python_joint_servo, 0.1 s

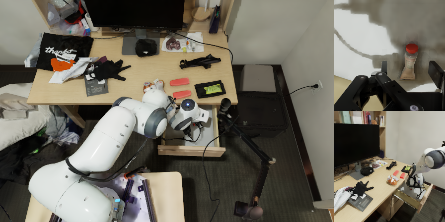R joints -31 83 -11 -78 25 176 10, 480 -490 -182, 12 -27 -95, 90 43 -1, 63. Camera -67 -272 1080, 45 -2 -89, -4 -100 0
arm.servo_j([-0.544, 1.452, -0.199, -1.365, 0.434, 3.075, 0.179])
arm.gripper.move(0.063)

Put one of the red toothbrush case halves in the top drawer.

arm.servo_j([-0.565, 1.190, -0.132, -1.754, 0.467, 3.222, 0.119])
arm.gripper.move(0.064)
